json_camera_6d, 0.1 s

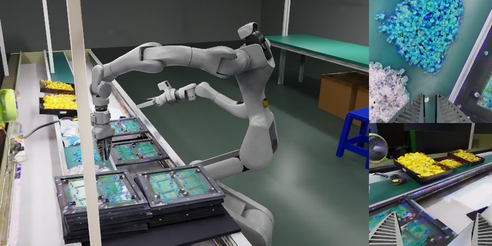R -247 -117 2353, -86 18 47, 40 -33 86, 118. L -373 163 1825, -2 93 36, 71 -24 66, 16. Base. Camera 806, 0 -94 -34
{"right": {"position": [-0.247, -0.117, 2.353], "rotation": [-0.309, -0.926, -0.217, 0.396, -0.332, 0.856], "gripper": 0.118}, "left": {"position": [-0.373, 0.163, 1.825], "rotation": [-0.704, -0.266, 0.658, 0.710, -0.243, 0.662], "gripper": 0.016}, "base": [0.000, 0.000, 0.000]}

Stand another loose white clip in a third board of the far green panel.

{"right": {"position": [-0.247, -0.117, 2.353], "rotation": [-0.310, -0.926, -0.218, 0.395, -0.334, 0.856], "gripper": 0.118}, "left": {"position": [-0.372, 0.167, 1.825], "rotation": [-0.867, -0.193, 0.460, 0.498, -0.298, 0.814], "gripper": 0.017}, "base": [0.000, 0.000, 0.000]}
